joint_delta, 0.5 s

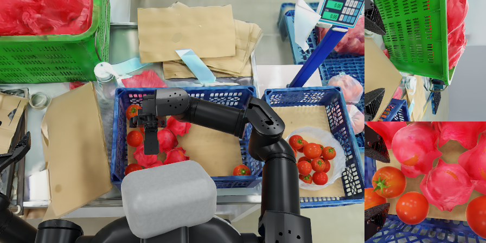R joints -76 -12 90 -80 32 -20 70, 457 90 285, 19 15 -97, -5 99 15, 74. L joints 0 10 60 -137 -10 57 -88, 377 455 509, 90 -34 -26, -35 -94 1, 92. Camera 12 -26 1397, 38 -1 -92, -2 -100 1

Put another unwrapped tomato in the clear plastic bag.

R507508507518511497484488
